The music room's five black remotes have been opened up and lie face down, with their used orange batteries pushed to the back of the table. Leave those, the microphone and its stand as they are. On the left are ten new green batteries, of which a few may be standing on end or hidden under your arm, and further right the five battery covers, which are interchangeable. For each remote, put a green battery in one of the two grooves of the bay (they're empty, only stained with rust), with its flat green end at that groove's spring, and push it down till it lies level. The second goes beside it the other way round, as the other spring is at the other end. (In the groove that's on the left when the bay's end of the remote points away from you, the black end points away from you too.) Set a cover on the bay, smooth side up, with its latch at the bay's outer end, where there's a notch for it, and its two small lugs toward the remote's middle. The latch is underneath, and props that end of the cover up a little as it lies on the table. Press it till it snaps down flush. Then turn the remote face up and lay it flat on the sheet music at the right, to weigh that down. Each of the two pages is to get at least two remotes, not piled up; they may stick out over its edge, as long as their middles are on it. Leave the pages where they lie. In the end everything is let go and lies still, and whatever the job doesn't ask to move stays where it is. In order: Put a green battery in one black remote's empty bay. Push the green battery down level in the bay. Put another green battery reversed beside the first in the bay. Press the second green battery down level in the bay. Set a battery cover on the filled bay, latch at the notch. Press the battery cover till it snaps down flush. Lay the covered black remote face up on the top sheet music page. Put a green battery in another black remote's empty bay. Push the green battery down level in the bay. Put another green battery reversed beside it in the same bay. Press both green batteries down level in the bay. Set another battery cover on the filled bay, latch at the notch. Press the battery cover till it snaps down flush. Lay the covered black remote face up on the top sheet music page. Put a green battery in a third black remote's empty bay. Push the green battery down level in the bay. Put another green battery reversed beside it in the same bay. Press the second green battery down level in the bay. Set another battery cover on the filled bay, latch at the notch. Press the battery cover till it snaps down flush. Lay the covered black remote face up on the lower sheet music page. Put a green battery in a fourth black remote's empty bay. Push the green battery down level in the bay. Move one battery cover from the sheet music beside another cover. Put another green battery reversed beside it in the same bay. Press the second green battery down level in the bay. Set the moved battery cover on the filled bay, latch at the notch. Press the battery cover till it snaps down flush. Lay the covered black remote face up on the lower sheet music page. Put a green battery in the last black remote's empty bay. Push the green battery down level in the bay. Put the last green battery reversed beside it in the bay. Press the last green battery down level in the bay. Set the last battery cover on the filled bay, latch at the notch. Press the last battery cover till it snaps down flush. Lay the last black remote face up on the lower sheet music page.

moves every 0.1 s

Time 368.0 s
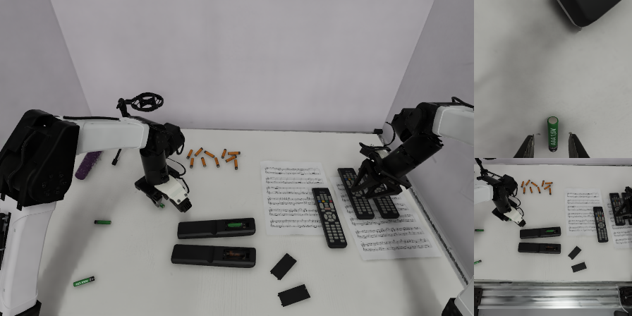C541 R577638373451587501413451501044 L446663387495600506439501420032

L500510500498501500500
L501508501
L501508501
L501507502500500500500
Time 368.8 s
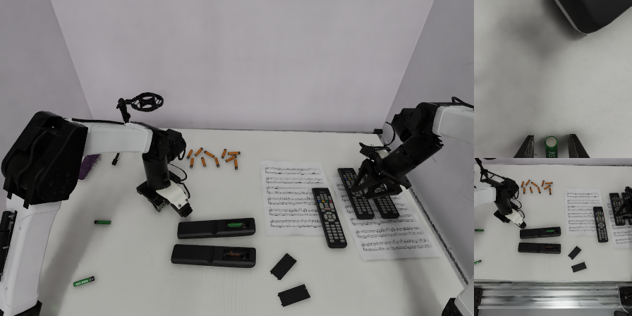C541 R577638373451587501413451501044 L447668386495600504439499421032

L500502501
hold
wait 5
L500502501
hold
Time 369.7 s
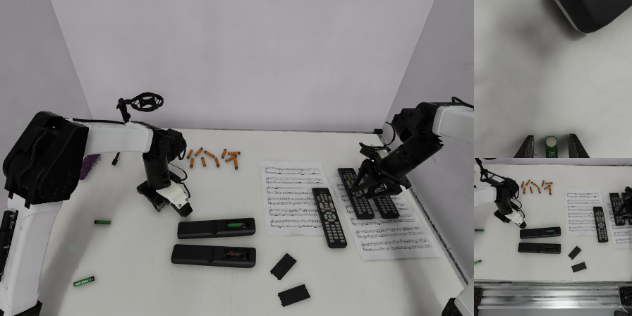C541 R577638373451587501413451501044 L447668386494600503439499421032

hold
hold
hold
L500502501501500500469
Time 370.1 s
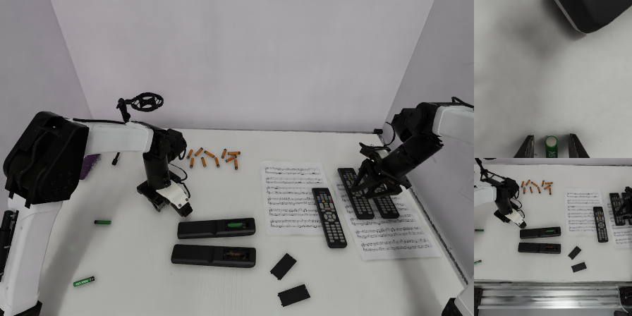C541 R577638373451587501413451501044 L447668387494600503439499421024

L500502501501500500469
L497502497499499501484
L497502497499499501492
L497502497499499501492
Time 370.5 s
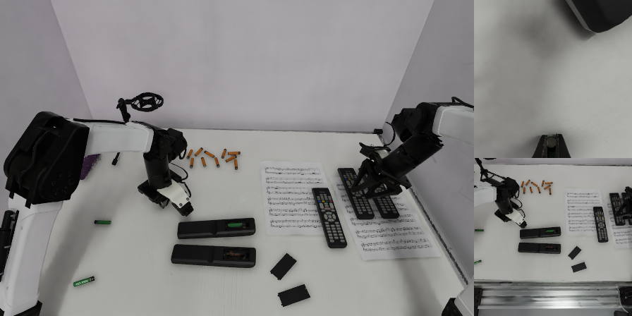C541 R577638373451587501413451501044 L447668387495600504439500421009

L497502497499499501492
L499493500501499500492
L501484504502499499492
L502465503503499498492
L502446502503498498492
L514436498502493496492
L527429495501488494492
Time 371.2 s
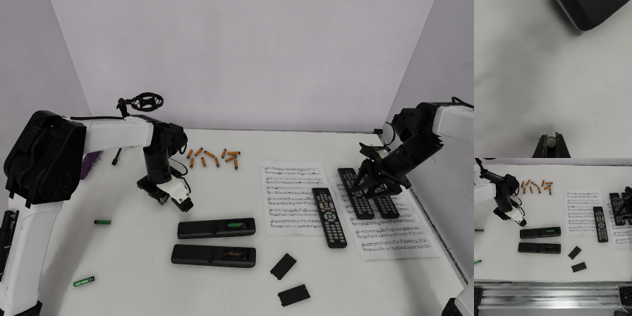C541 R577638373451587501413451501044 L448662387494600502440498420009

L539441488500483491492
L546456481498480490492
L543472478496480490492
L543479481496479490492
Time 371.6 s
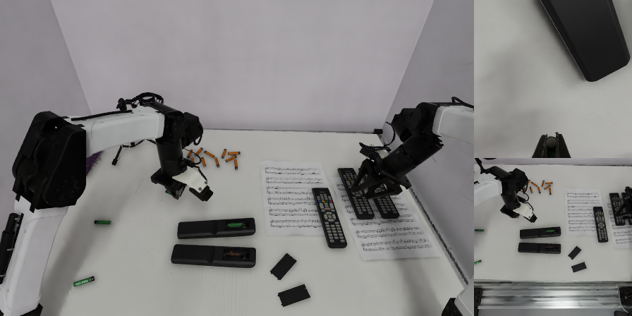C541 R577638373451587501413451501044 L461653383499600500452500412009

L545482485497478489492
L545482488498478488492
L549480488499478487492
L551478489500478486492
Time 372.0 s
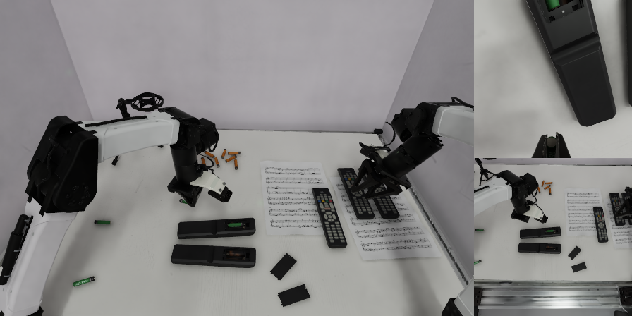C541 R577638373451587501413451501044 L472654377505600496468497405009

L552477492501479486492
L554478493502479485492
L556478495503478484492
L555477496503479484492
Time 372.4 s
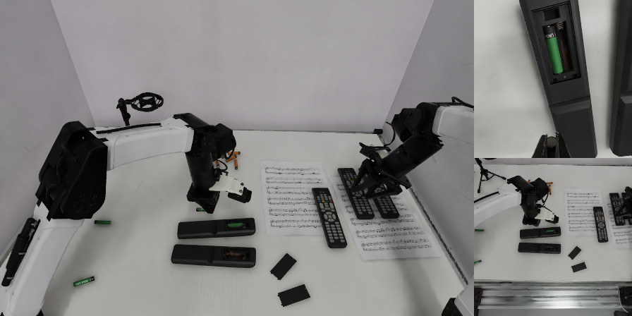C541 R577638373451587501413451501044 L484655372511599496485497401009

L555481496504480484492
L551483497504482485492
L546486498503484486492
L539487499503486487492
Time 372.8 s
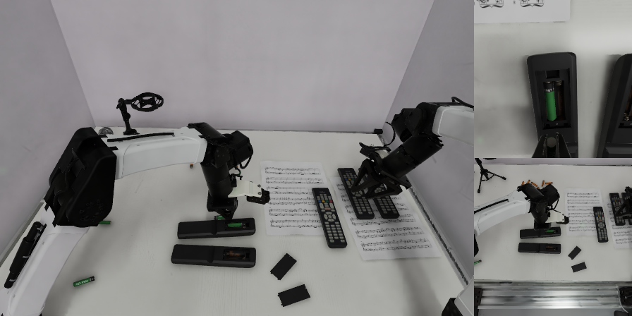C541 R577638373451587501413451501044 L496656368518598499499499400009

L530486502503489488492
L526484503503492489492
L523486502503495490492
L521488500503497491492
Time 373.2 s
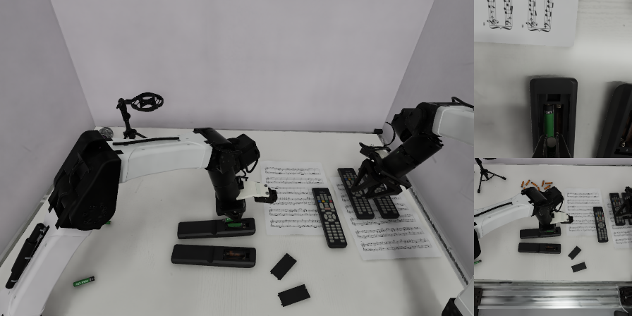C541 R577638373451587501413451501044 L501657368522598502506500400009

L520490498503498492492
L518491498502498493492
L518491499502498493492
L516489501502498493492
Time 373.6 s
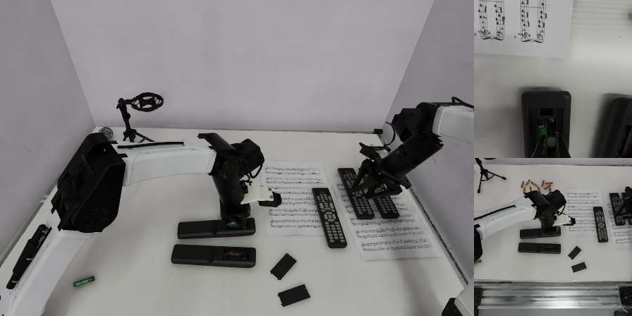C541 R577638373451587501413451501044 L504659366523597502506500400009

L513487501503500494492
L510486500503502494492
L509485501503502494492
L509485502503502494492
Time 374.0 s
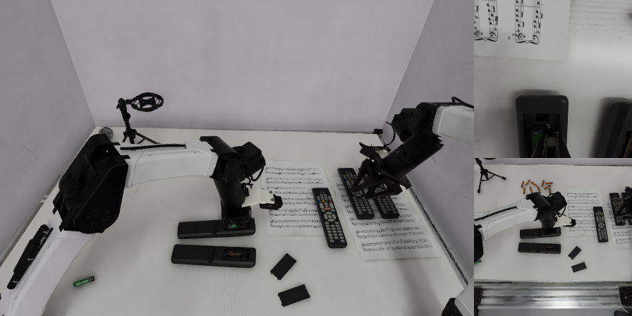C541 R577638373451587501413451501044 L504660365523597501506500400009

L510482503503501494492
L510481503503501494492
L510481503503501494492
L510481503503501494492
L510481503503501494492
L509482503503501494492
L508482503503501495492
